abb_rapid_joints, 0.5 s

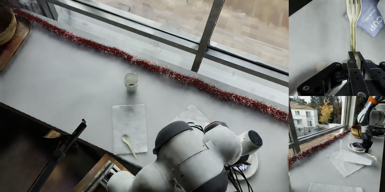R joints -12 16 -12 -138 4 138 -7, 381 -168 48, -26 11 -96, 32 95 2, 9. Camera -19 -36 1270, 36 27 -89, 63 -78 1
MoveAbsJ [-11.8,15.6,-11.5,-138.2,4.0,138.3,-7.0], vmax, fine, tool0;
g_MoveTo 8.8;

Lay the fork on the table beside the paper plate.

MoveAbsJ [-11.2,12.2,-12.4,-138.4,1.6,134.3,-4.9], vmax, fine, tool0;
g_MoveTo 0.0;
